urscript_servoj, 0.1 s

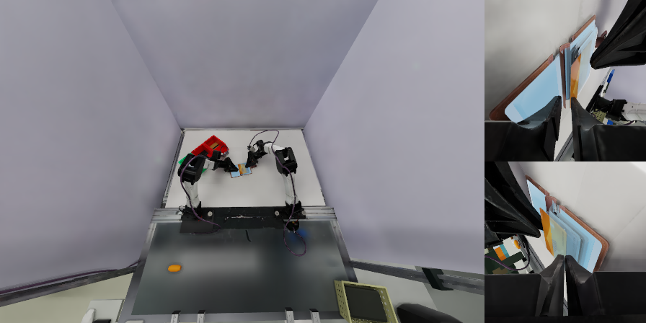R joints 19 135 97 -43 -54 10, 354 -29 27, -20 79 -58, 14 -56 -82, 0. L joints -18 117 52 15 50 -49, 326 50 21, 17 -85 -49, 11 -48 87, 13. Camera -162 13 954, 51 -1 -86, -1 -100 0
servoj([0.3322, 2.3623, 1.6895, -0.7576, -0.9416, 0.1664]) # right
rq_move(255) # right
servoj([-0.3110, 2.0345, 0.9097, 0.2573, 0.8674, -0.8547]) # left
rq_move(215) # left

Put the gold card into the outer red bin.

servoj([0.3288, 2.3950, 1.6701, -0.7455, -0.8676, 0.1488]) # right
servoj([-0.3449, 2.0557, 0.9626, 0.2349, 0.8421, -0.8413]) # left
rq_move(216) # left
